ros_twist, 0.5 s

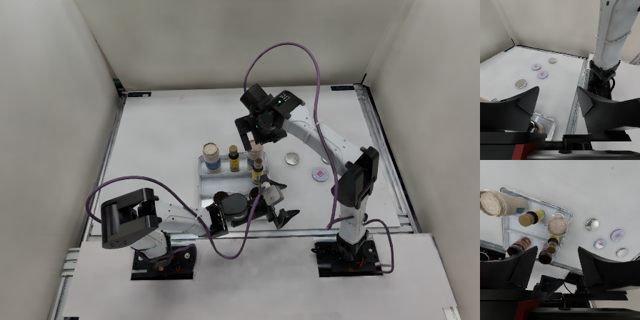R 313 -29 211, 39 16 -91, 36 -93 -1, 85. L 126 -107 182, 35 -94 0, -94 -35 0, 85. Camera -189 35 950, 51 1 -86, -2 -100 -2

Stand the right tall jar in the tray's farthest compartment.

right_twist: {linear: {x: -0.001, y: -0.001, z: 0.001}, angular: {x: 0.00, y: 0.00, z: 0.00}}
right_gripper: {position: 0.086}
left_twist: {linear: {x: 0.000, y: 0.000, z: 0.000}, angular: {x: 0.00, y: 0.00, z: 0.00}}
left_gripper: {position: 0.086}
